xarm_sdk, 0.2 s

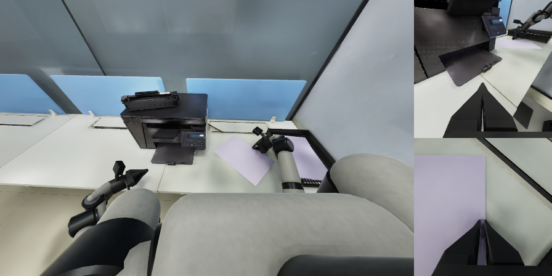R 531 -238 13, 42 39 -82, 68 -74 0, 8. L 335 351 68, 69 -67 -26, -69 -72 1, 0. Base. Camera 61 60 574, 70 0 -71, 0 -100 0
right.set_servo_cartesian([530.9, -238.4, 13.4, 179.9, -35.1, 42.6])
right.set_gripper_position(78)
left.set_servo_cartesian([335.4, 351.5, 68.0, 178.7, -74.8, -42.7])
left.set_gripper_position(0)
base.move(0.0, 0.0, 0.0)

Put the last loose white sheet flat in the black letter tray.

right.set_servo_cartesian([531.7, -240.1, 17.6, 179.5, -35.1, 42.9])
right.set_gripper_position(0)
left.set_servo_cartesian([335.3, 351.4, 68.0, 178.7, -74.8, -42.7])
